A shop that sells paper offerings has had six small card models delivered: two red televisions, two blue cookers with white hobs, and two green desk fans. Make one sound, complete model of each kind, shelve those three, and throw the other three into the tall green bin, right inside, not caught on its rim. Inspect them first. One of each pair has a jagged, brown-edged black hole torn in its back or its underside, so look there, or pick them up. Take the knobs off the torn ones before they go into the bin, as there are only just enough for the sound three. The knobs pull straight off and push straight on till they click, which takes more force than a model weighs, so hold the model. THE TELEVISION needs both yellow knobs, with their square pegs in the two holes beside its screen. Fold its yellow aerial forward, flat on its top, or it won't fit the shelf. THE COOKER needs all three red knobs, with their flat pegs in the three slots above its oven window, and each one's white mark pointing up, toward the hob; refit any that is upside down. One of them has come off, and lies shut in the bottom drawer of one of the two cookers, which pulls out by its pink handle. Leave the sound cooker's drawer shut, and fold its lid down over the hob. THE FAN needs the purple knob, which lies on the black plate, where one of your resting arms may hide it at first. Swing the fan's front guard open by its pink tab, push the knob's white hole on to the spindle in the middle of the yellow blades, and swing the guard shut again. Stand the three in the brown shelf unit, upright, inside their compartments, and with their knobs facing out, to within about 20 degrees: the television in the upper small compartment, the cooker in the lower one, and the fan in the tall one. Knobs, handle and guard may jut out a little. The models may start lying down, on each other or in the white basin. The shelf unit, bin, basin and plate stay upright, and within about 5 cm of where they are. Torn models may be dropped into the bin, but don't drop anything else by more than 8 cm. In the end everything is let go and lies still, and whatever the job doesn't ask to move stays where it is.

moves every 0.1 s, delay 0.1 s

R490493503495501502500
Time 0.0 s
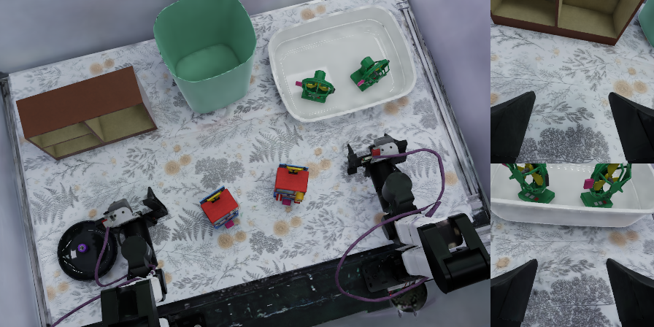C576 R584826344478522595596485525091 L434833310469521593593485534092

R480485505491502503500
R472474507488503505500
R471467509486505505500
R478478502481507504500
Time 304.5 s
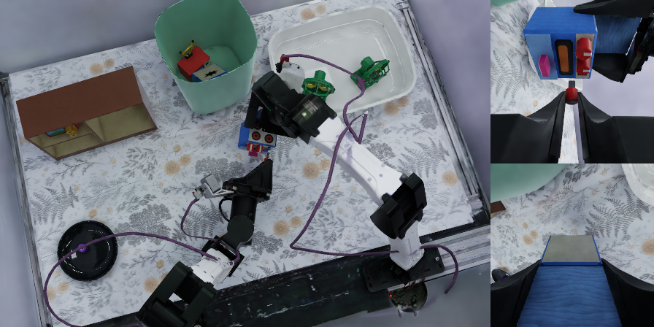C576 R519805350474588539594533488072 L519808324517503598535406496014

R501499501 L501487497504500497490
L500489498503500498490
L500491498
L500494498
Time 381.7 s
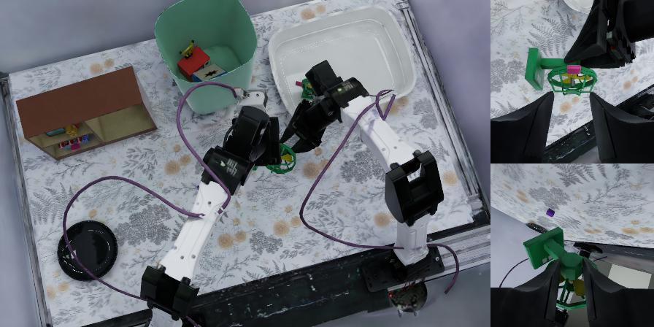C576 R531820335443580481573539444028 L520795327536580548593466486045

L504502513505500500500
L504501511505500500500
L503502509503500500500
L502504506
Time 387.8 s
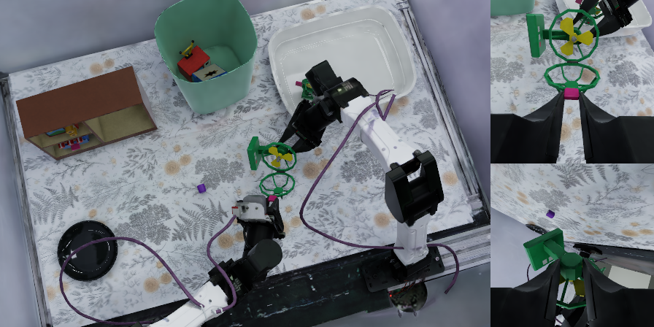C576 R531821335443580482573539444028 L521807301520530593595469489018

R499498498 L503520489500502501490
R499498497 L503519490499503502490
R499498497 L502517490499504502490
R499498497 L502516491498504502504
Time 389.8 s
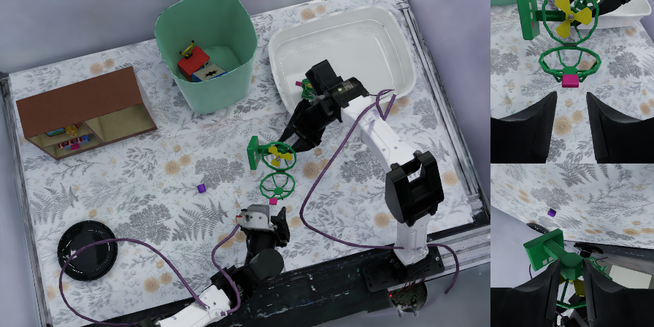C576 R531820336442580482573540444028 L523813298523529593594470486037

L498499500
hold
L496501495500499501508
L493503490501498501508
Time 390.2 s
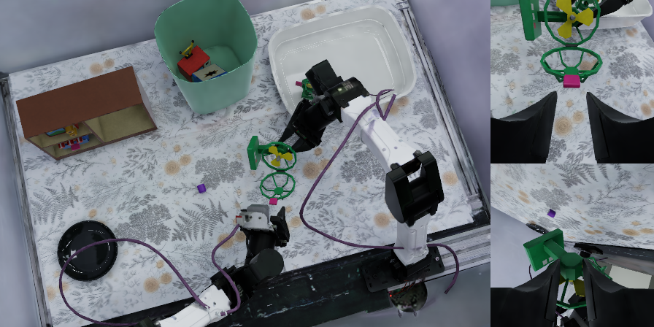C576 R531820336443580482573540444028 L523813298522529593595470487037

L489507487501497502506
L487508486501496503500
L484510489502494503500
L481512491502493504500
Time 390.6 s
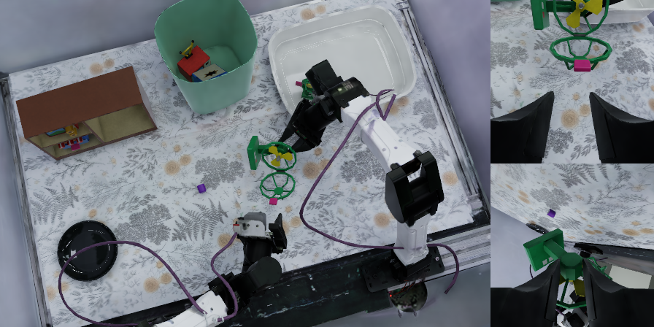C576 R531820336443580482573540444028 L520816294520529594596474488044

L476516495502491505500
L474515500503490504500
L473514507504489503500
L472516511504489504500
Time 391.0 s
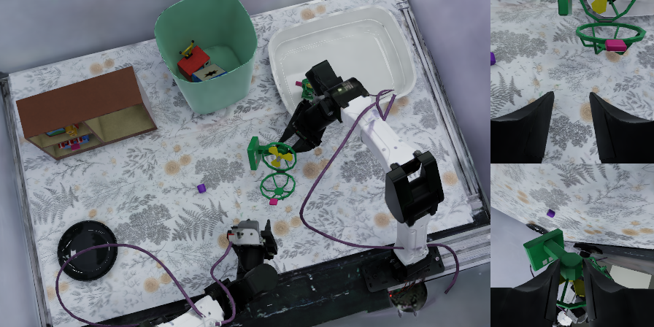C576 R531820335443580482573539444028 L511822291510530595598481496044

L468520516503487505500
L464523520502486507500
L463522522502486507500
L463521523502486508500
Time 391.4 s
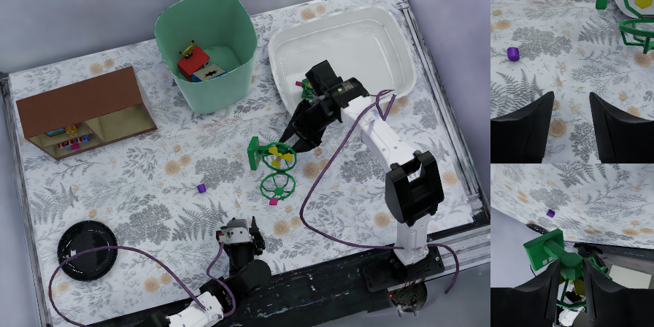C576 R531820335443580482573539444028 L501831295496530595599488508044

L474513518503490505500
L476511517503491505500
L477510517503491504500
L480507515503492504500
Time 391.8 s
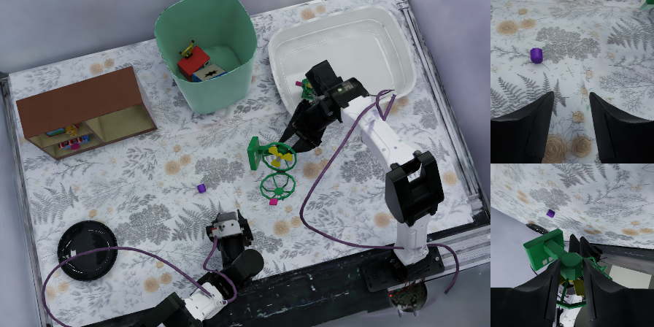C576 R531820335443580482573539444028 L493836299485529594598494517044

L479509514502492505500
L481507512502494504500
L483506512502494503500
L483506511501494503500
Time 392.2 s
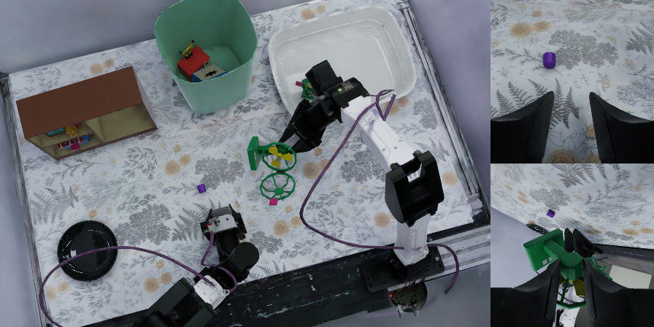C576 R531820335443580482573539444028 L487840303477528593597498524044

L486505509502495503500
L488504509502496503500
L489504508501496503500
L489503508501496503500
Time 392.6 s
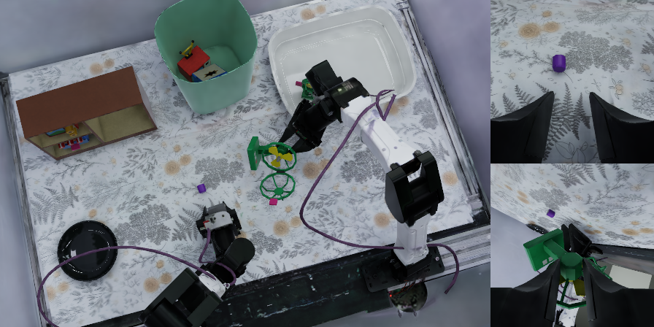C576 R531820335443580482573539444028 L484842304474527592596500527044

L489502508501496502500
L489504508501496502500
L490504508501496502500
L493502507501497502500
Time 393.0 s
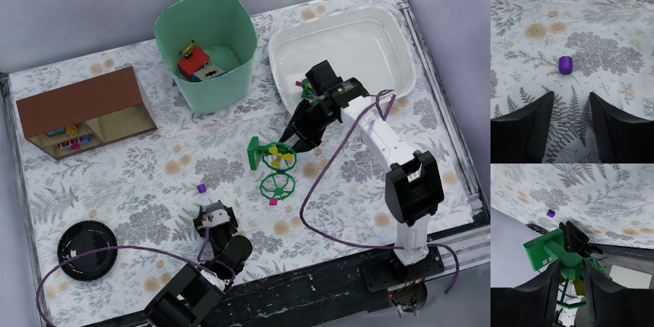C576 R531820335443580482573539444028 L482843305471527592595502530044

L496500506
L497498506
L497498506
L498498506
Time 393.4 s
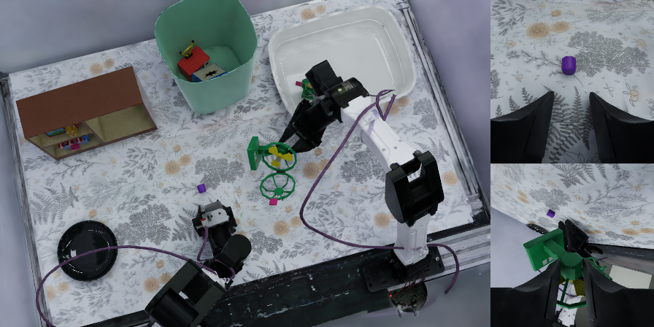C576 R531820335443580482573539444028 L481844305470527591595502531044

L498498506
L498498505
L500498505
L501498504
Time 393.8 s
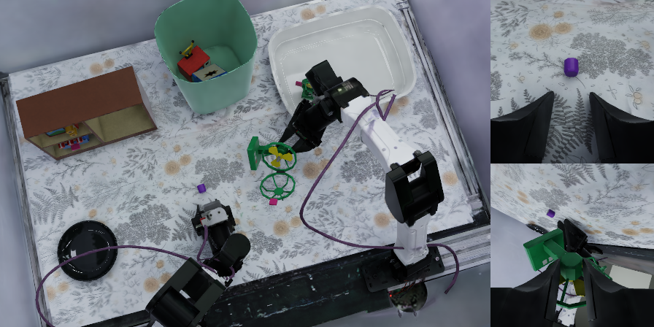C576 R531820335443580482573539444028 L480844306469526591595503532044

L501499502
hold
hold
hold
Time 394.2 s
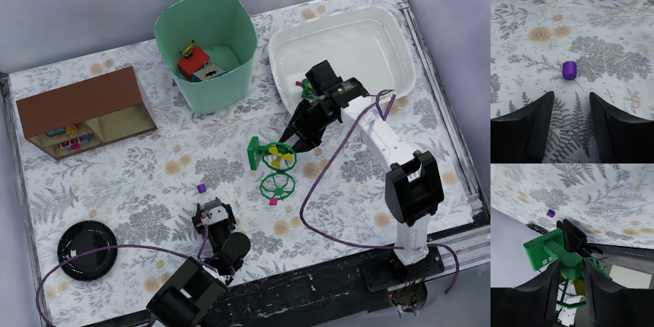C576 R531820335443580482573539444028 L481843307468526591595503532044

L498500502
L496501505
L495501508500499500500
L496502509
L498503514
L498504518
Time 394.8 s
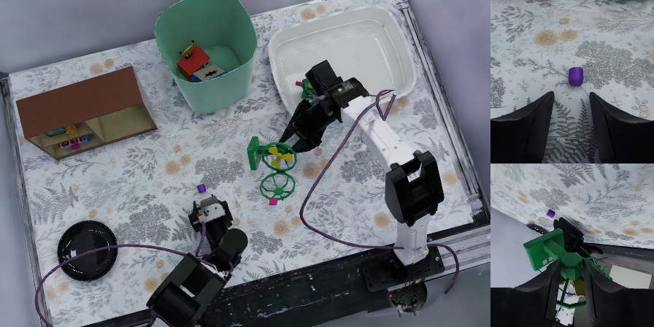C576 R531820335443580482573539444028 L478843309465525590593503535044

L499505518500503499500
L501504516500504498500
L505502511500505498500
L506501509500505498500
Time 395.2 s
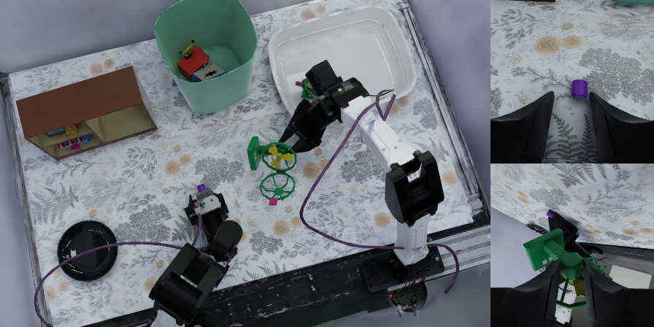C576 R531820335443580482573539444028 L475845313463525590593504537044

L506501507500504499500
L506502505500504499500
L506502503499504499500
L506501502500504499500
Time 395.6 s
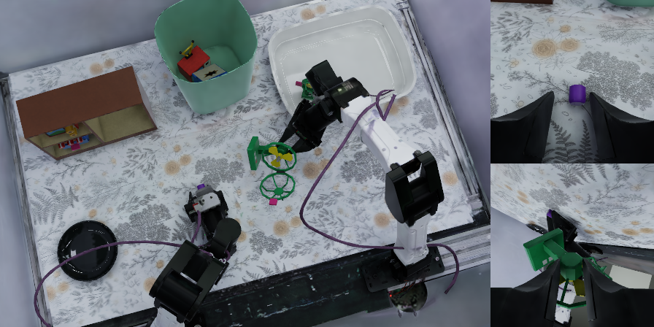C576 R531820335443580482573539444028 L475845315464525590593503536044

L506500502500503499500
L505500502500503499500
L505501501499503499460
L504501501499502499460
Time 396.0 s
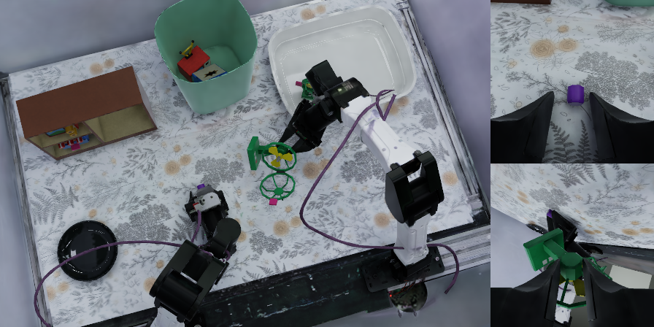C576 R531820335443580482573539444028 L476845315466525591594503535033

L502500501500501499469
L501500500500501499482
L500500500500500500482
L500500499500500500482
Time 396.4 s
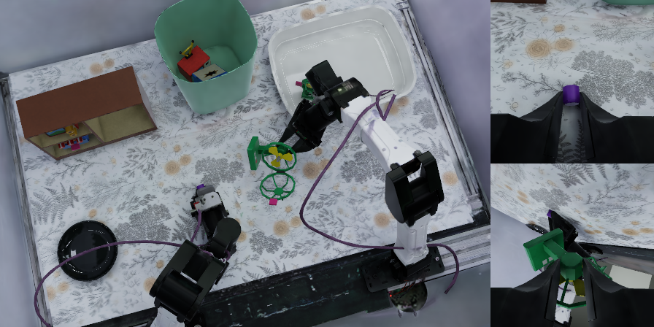C576 R531820335443580482573539444028 L477845316467525591594502533020

L499494499
L499488499
L499472499
L499456499
L498463499
L498480498
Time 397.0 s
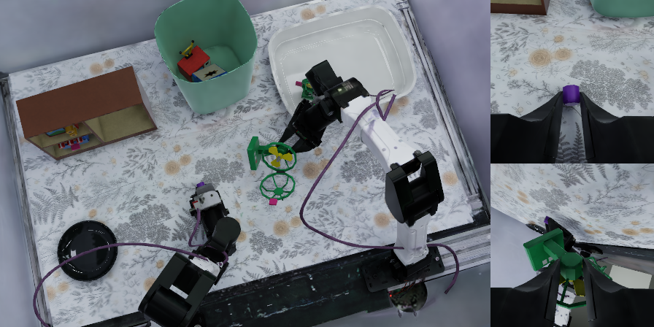C576 R531820335443580482573539444028 L477836316468524592594500533020

L496502496495499503490
L495512494493499504490
L496509496495499503490
L497505497497499502490
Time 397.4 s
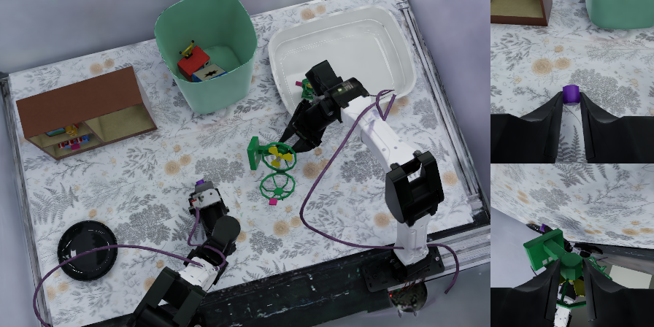C576 R531820335443580482573539444028 L477833316468524592594501533020

L498503499
hold
hold
hold
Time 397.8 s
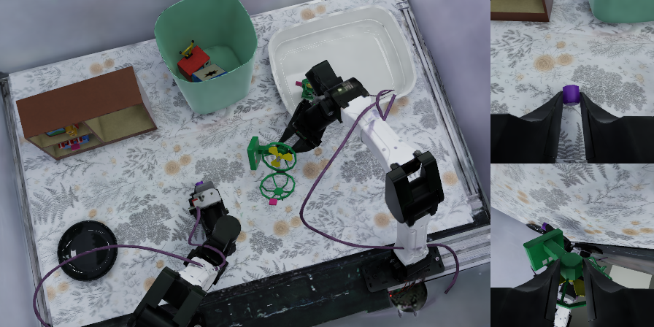C576 R531820335443580482573539444028 L477834315468526591594503533020

hold
L512488503496505497490
L524477506491510494490
L535465506486515491490
L541459504484518488490
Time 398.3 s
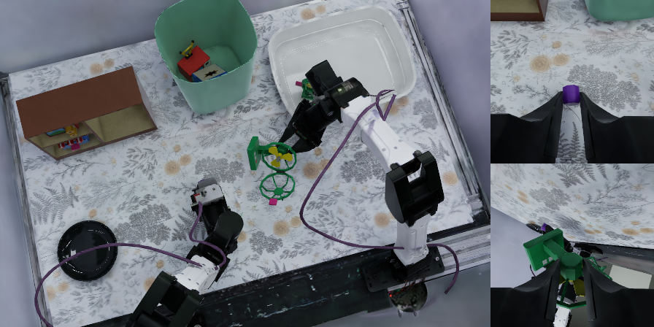C576 R531820335443580482573539444028 L480830317471530591596502529020

L540468496479520490490
L537481489475521492490
L536487484473521493490
L536483481473521491490
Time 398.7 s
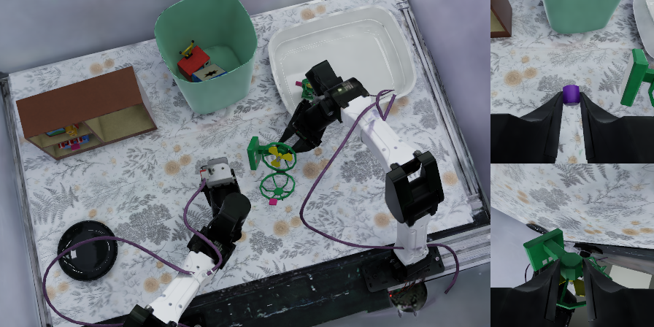C576 R531820335443580482573539444028 L493814321491542590599493513020

L538478479475521490490
L539475477476521489490
L541478475476521489490
L543484473475521490490
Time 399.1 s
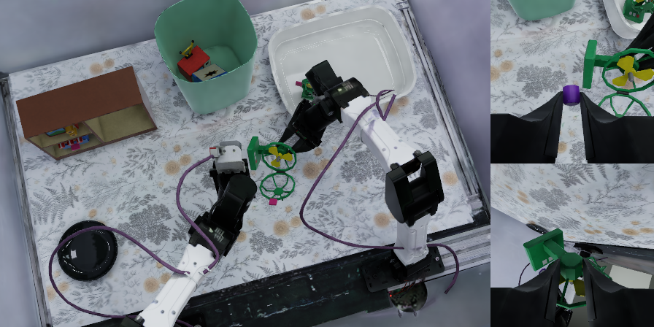C576 R531820335443580482573539444028 L505801318514559579599484495020

L544490472474521490490
L545492470473521490490
L536504480479516493490
L527513491486511495490
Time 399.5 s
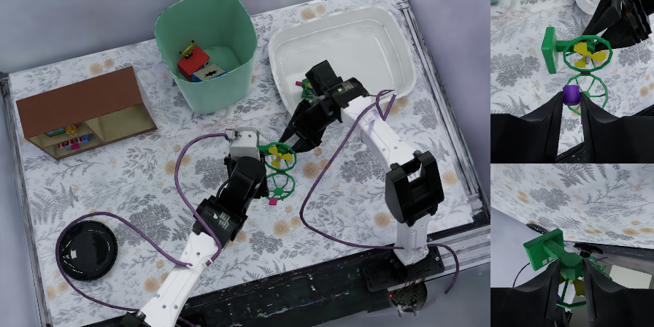C576 R531820335443580482573539444028 L516795315532571563595473483020

L517519494491507498490
L513519500494505499490
L512512505497504498490
L512508508499503497490
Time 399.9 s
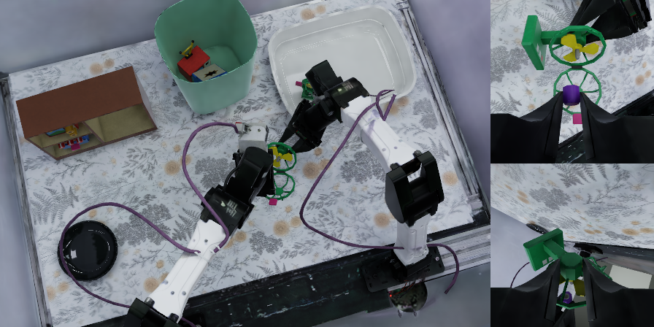C576 R531820335443580482573539444028 L519800314533576556594472482020

L511505510500502497490
L510502511501502497490
L510499512503502496490
L511498513503502496490
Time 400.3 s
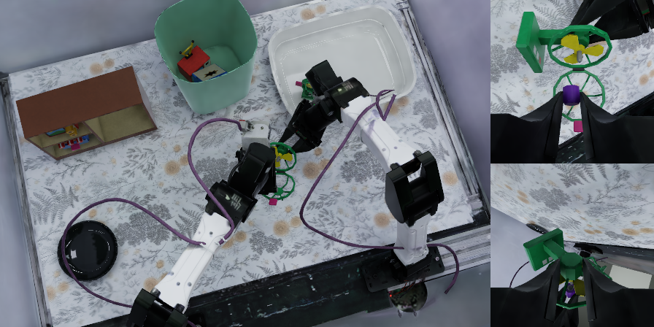C576 R531820335443580482573539444028 L520804315532578553595473483020

L511498512503502496490
L511498512503502496490
L510497510503502496490
L508495508503502496490
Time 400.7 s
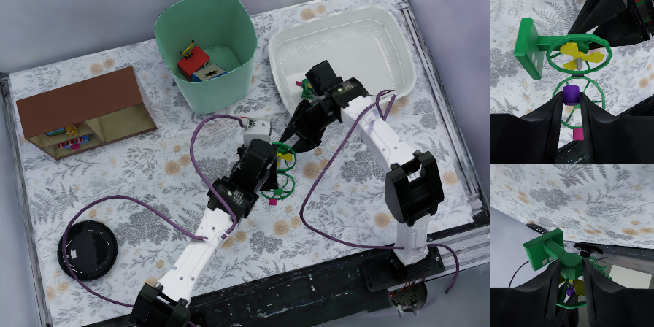C576 R531820335443580482573539444028 L521806318532578553595473483020

L508493507503502496490
L508493506503502496490
L508493506503502497490
L508494505503502497490
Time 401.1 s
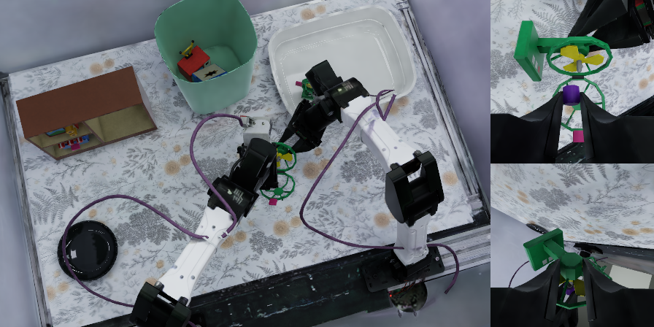C576 R531820335443580482573539444028 L521806318533578553594472483020

L507495504503502497490
L505496503502502498490
L503498501
hold
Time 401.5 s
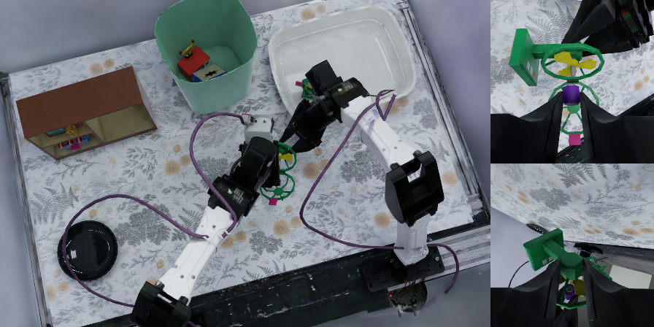C576 R531820335443580482573539444028 L522804319535576555593470481020

hold
hold
hold
L500500496
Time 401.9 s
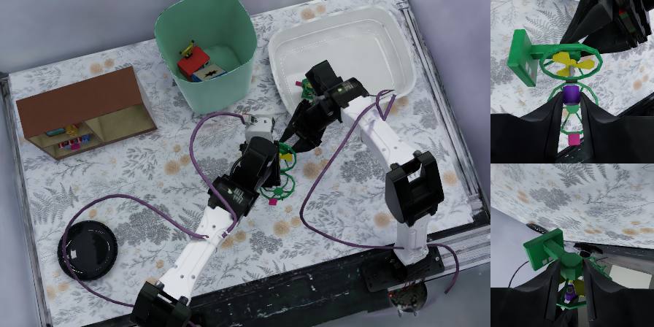C576 R531820335443580482573539444028 L523804319536576555593470481020

L500499493
L500500493
L500500493
L500500493
L500500493
L501502495
L501503498
L501504500
L502506502
L503508504
L504509505
L503509504
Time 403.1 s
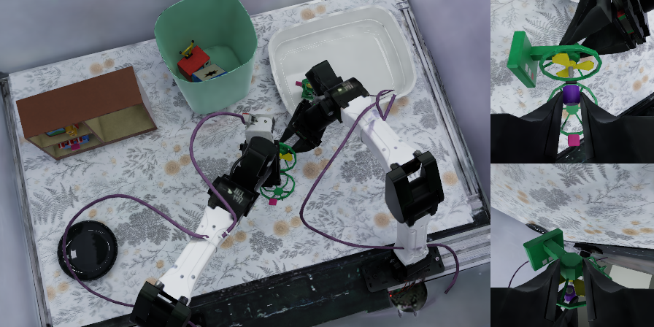C576 R531820335443580482573539444028 L523804320536575555593469480020

L503509503
L503507502
L503505501
L502505501
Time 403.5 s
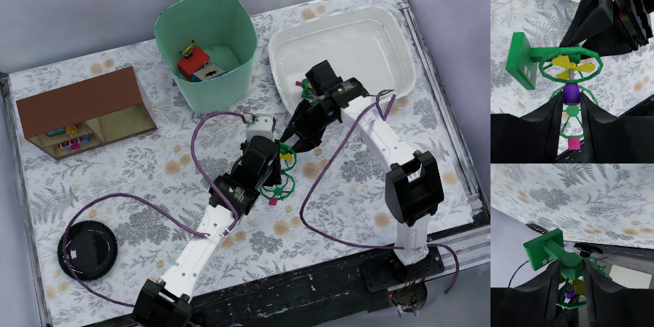C576 R531820335443580482573539444028 L523805320536575555593470480020

L502505501
L502505501
L502504501
L501502501
hold
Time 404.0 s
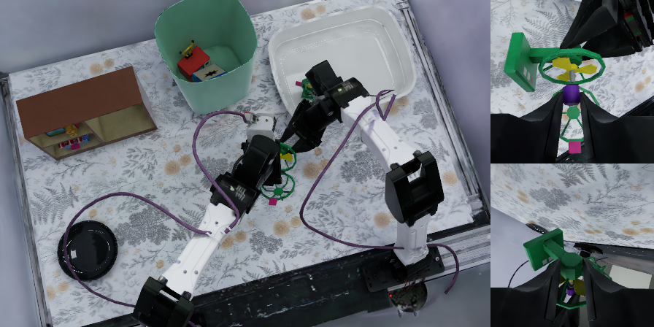C576 R531820335443580482573539444028 L523807321536576554593470481020

L500498500
L500497500
L500498500
L500498500
L500498500
L500498500
L500498500
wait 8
L499495496
L499492492
L498493492
L498493493
L497493493
